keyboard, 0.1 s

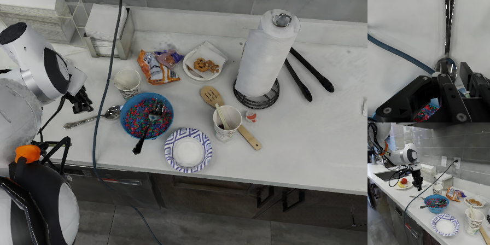R -312 777 459, 16 99 5, -28 -1 96, 22. Camera 873, -1 89 46, 100 1 0

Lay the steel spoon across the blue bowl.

-
